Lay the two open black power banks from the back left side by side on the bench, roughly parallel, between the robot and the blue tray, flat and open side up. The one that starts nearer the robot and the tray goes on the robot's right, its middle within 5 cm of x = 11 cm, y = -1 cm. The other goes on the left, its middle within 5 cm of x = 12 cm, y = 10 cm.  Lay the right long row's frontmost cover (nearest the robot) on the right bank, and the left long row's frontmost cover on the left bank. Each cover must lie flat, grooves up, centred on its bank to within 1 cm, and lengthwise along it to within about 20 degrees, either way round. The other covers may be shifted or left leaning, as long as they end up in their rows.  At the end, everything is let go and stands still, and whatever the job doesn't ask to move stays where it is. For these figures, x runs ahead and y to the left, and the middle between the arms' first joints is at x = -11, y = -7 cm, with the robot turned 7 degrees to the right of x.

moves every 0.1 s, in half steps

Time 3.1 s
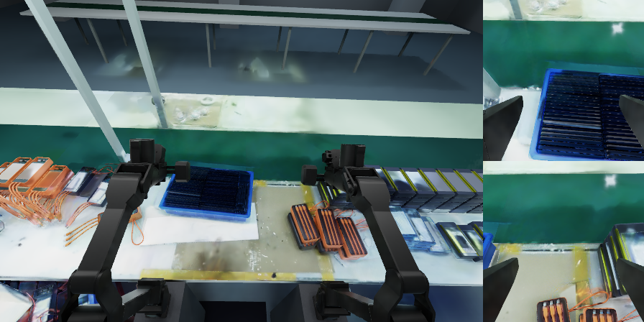C547 R573635367499566575600502499086 L439634368501563578600499499086

L490504501
L478510502496500500500
L451520503492500501500
L431530502490502501500
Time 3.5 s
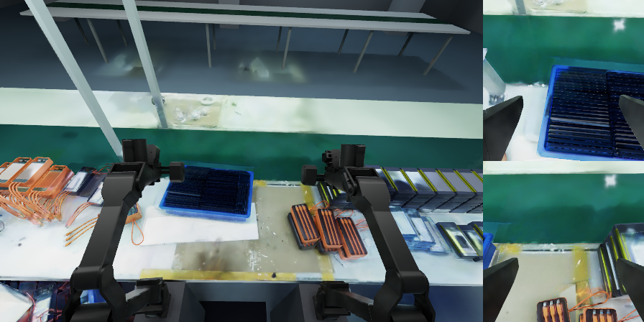C547 R573635367499566575600502499086 L432637368501565576600499500086

L399544503486502500500
L379550505482502500500
L369554505482502500500
L369554505482502500500
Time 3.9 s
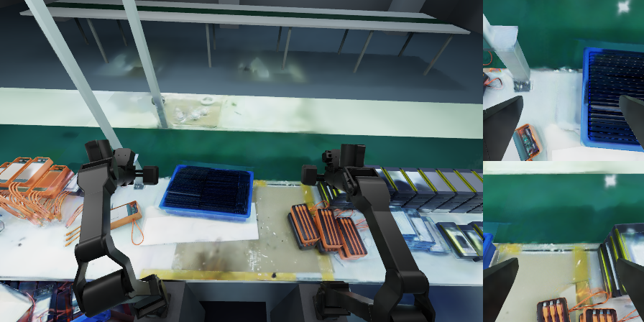C547 R573635367499566575600502499086 L408647369502574567600498499086

L366556507482502500500
L362556507480502502500
L364560507482502502500
L366560507482502500500
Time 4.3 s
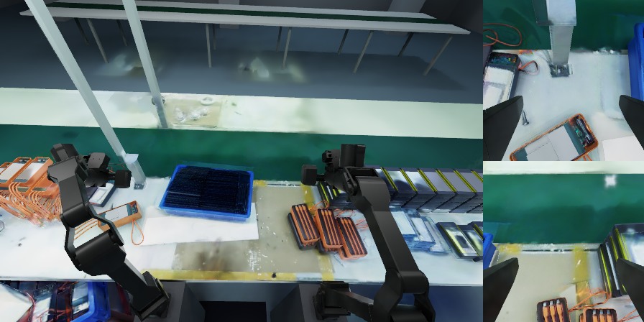C547 R573635367499566575600502499086 L381659370503582557600498497086

L376564514486502500500
L379566519488502501500
L391570524490502501500
L400570527494500501500
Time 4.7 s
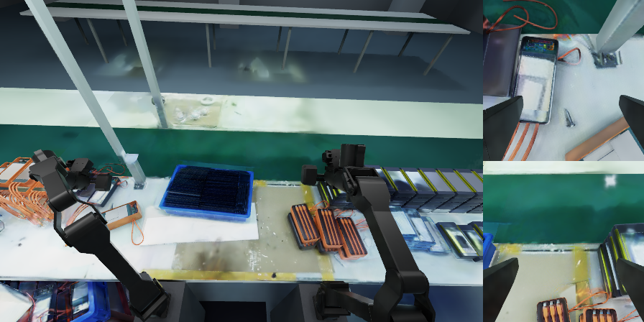C547 R573635367499566575600502499086 L358673374504586550600497496086

L416564527
L431556526
L454538519
L470524513
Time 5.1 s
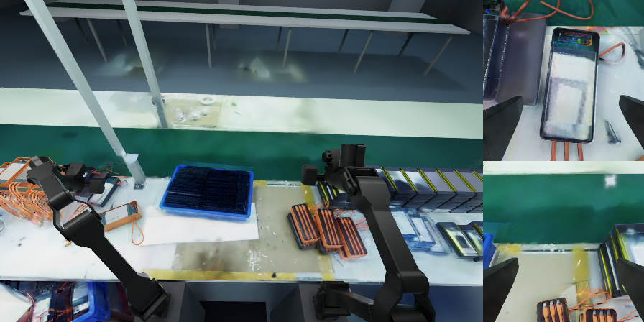C547 R573635367499566575600502499086 L345684379504587549600497497086

L489510507
L498502502
hold
hold
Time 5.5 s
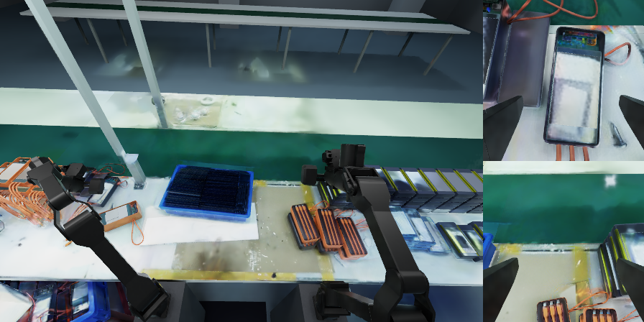C547 R573635367499566575600502499086 L345685379504587549600497497086

hold
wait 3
L503508506496504500500
L508520515494510499500
L511536523494514501500
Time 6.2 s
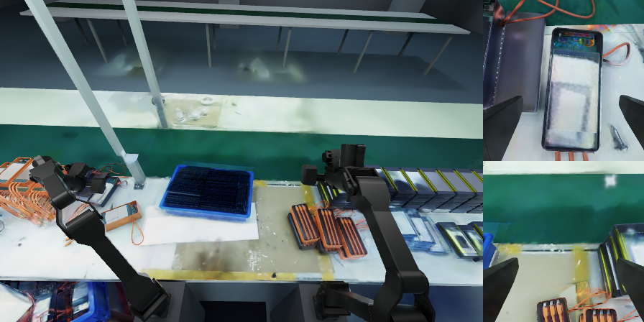C547 R573635367499566575600502499086 L346687381506588547600497493086

L513550526496514504500
L510554517494510501500
L505550509494506497500
L500540500
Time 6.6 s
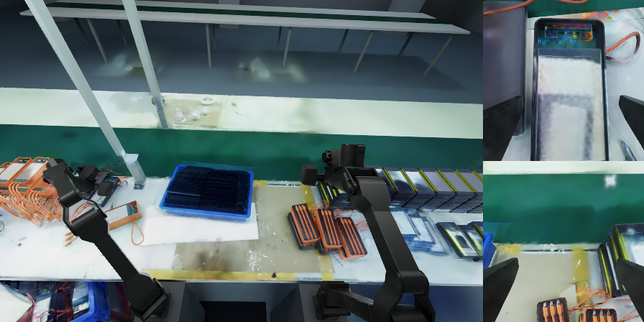C547 R573635367499566575600502499086 L348697384509589544599497486086

L498532498
L500518500500500500465
L500510500500500500465
L502508498498500500479
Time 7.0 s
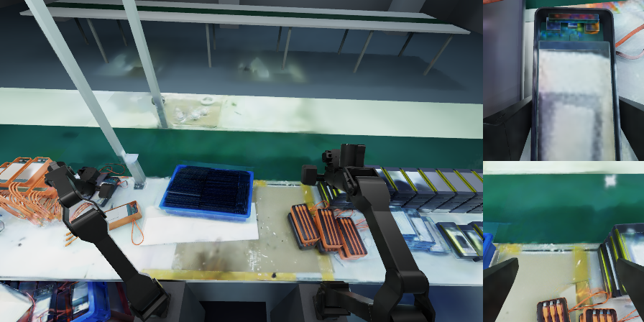C547 R573635367499566575600502499086 L347700384509589544599497486063

L502504498498500500489
L500502498500500500489
L500502498500500500489
L500492498
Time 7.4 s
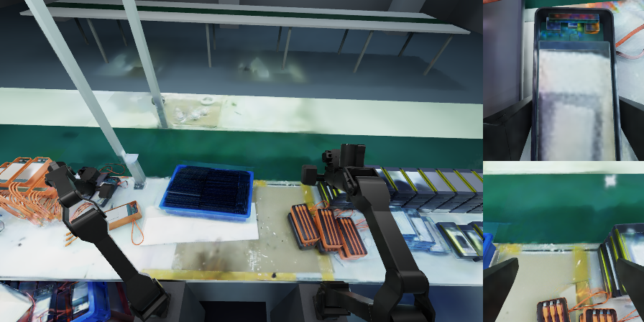C547 R573635367499566575600502499086 L348700384509589544599497486063

L500478500
L501452490
L504428480
L510420463
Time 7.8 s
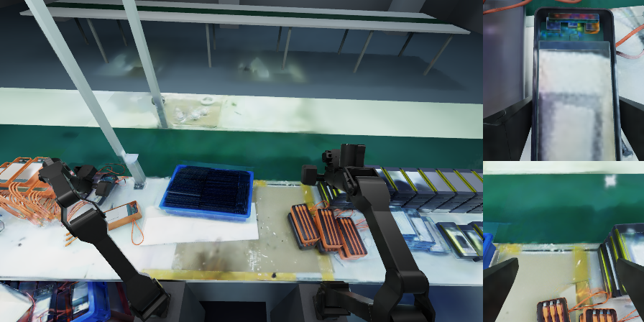C547 R573635367499566575600502499086 L349691381509590543599496486063

L514422449
L513446457
L509464475
L503482490
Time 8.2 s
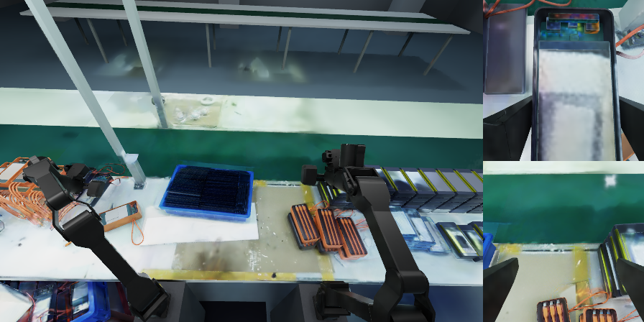C547 R573635367499566575600502499086 L350682374509590543599497486063

L502492498
L502496502
L500496500
L498494502
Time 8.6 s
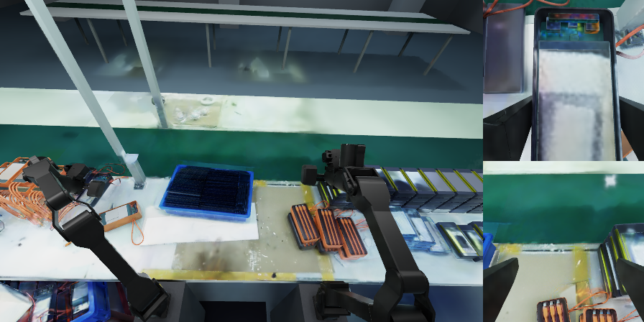C547 R573635367499566575600502499086 L351681373509590543599496486063

L498494502
L498494502
hold
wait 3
L511500495
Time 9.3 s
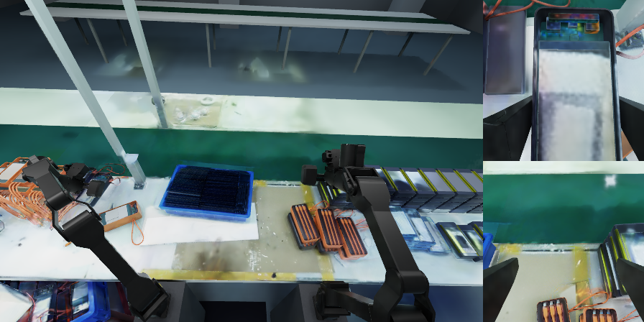C547 R573635367499566575600502499086 L351681373509590544599497486063

L521496492
L548496483
L569496476
L599496465500498498490
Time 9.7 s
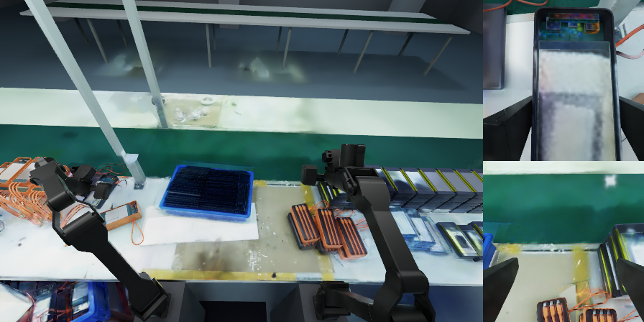C547 R573635367499566575600502499086 L361679369509589544599497486063

L617494461
L632494454
L634490453500498498490
L634490451
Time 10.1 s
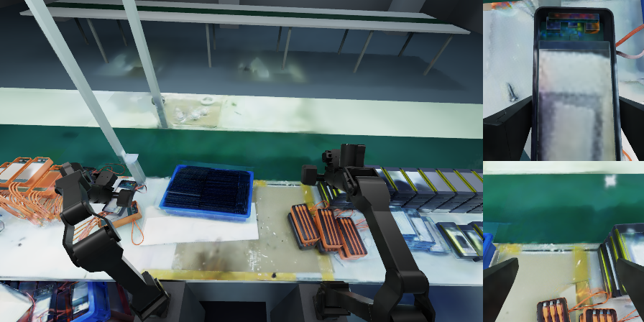C547 R573635367499566575600502499086 L387677360509589544599497487063

L634492453
L636496453
L636498453500498500490
L636500451
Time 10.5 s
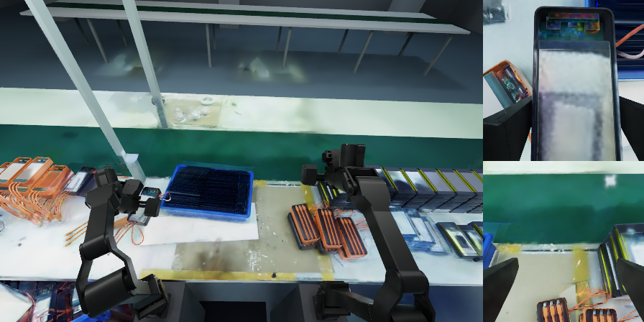C547 R573635367499566575600502499086 L414675350508589544599497488063

L634500451500498498490
L632500450
L634504451
L634506453498498500490
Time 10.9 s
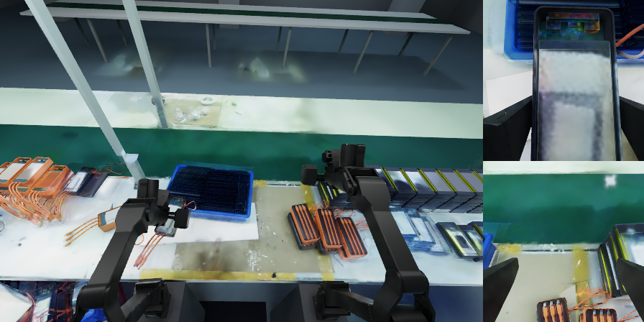C547 R573635367499566575600502499086 L441675340508589545599498488063

L634508453
L634508453500496500490
L634508451
L626520456
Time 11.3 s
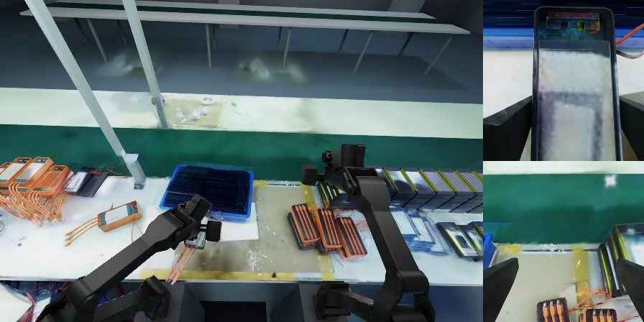C547 R573635367499566575600502499086 L468677330506589545599498490063

L613532460
L580558473
L552574484
L525582493
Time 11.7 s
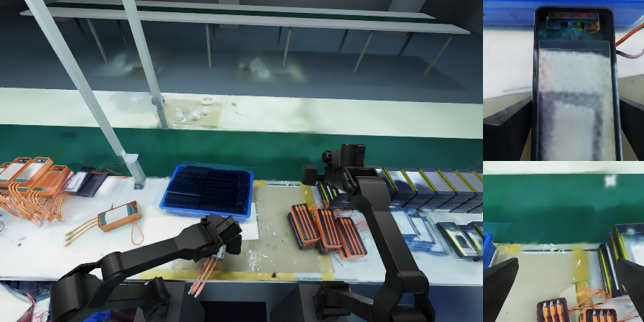C547 R573635367499566575600502499086 L482688325505589545599499490063

L515578496
L508556501
L504538500
L500524500
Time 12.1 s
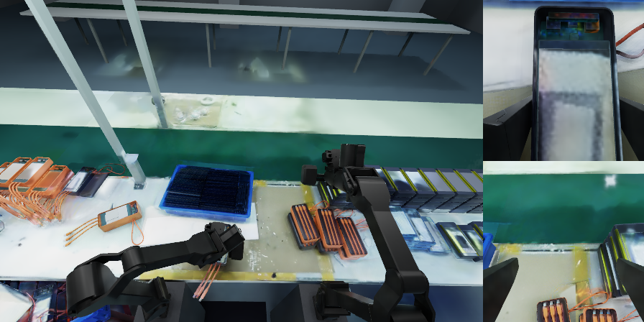C547 R573635367499566575600502499086 L483699325505589545599499490063

L498522500
L498512500
L498506500
L496506498
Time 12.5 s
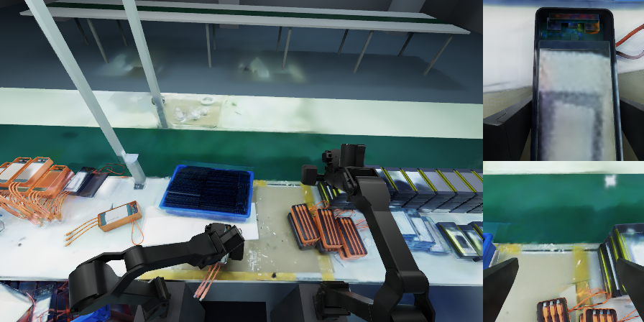C547 R573635367499566575600502499086 L484700326506588547600498490063

L496504498
L496506498
L496506498
L496504500
L496504498
L498504498
L496506498
L496506500
L496504498
L496504498
L496504498500500500523
L496504498500500502523
L496504498500500502517
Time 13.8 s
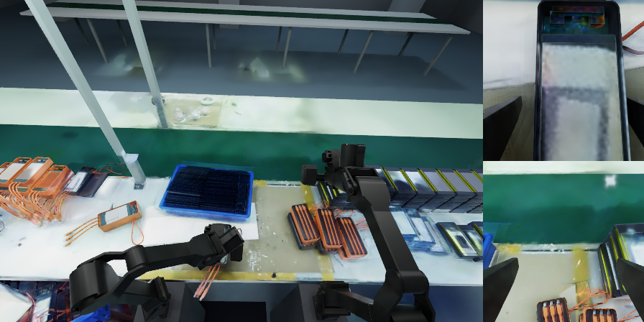C547 R573635367499566575600502499086 L483701325505589546600500490087

L502498500
L500488500
L500476500
L498446502
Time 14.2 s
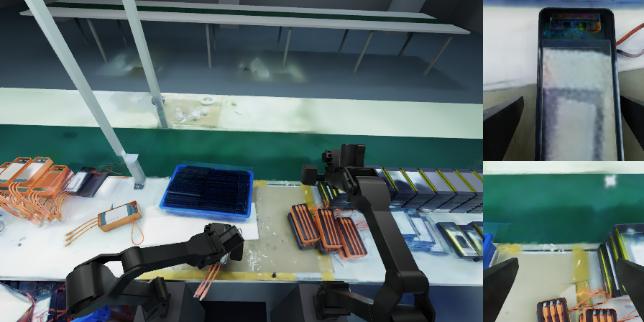C547 R573635367499566575600502499086 L483697325506589546599499490085

L496426502
L481412504
L469412507502498500500
L430432518504492500500
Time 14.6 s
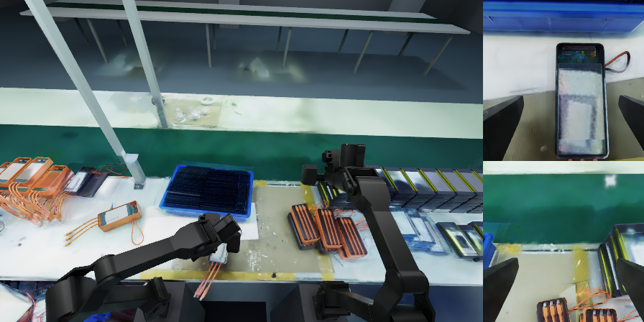C547 R573635367499566575600502499086 L478681326505588547600499492085

L396452529508490501500
L367472537510488503500
L357482540510488503500
L350486542510486503500
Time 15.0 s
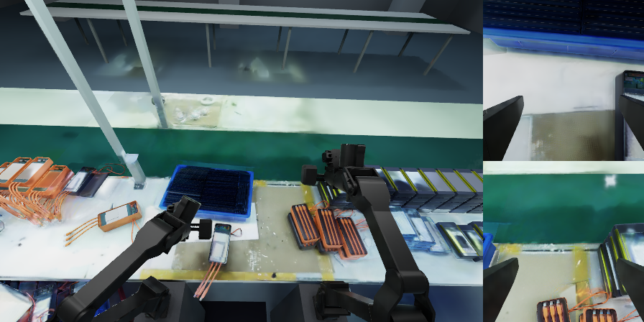C547 R573635367499566575600502499086 L452675334499586552600500501085

L350484542512486503500
L348484541512486503500
L350484542512488503500
L350482544512488503500
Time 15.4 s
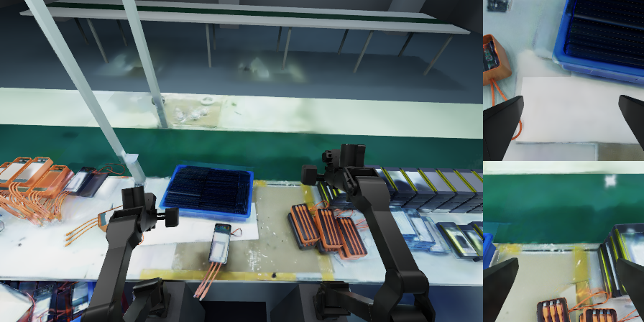C547 R573635367499566575600502499086 L423673342494582557599500511085

L350482544512488503500
L350488544512486501500
L350490546512486503500
L352494550512488503500
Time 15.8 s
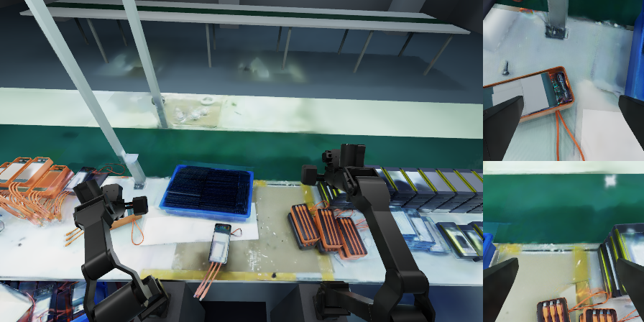C547 R573635367499566575600502499086 L393671352487577562598500521085

L352498550510488503500
L352506550510488503500
L353506552510488503500
L359510555510488503500
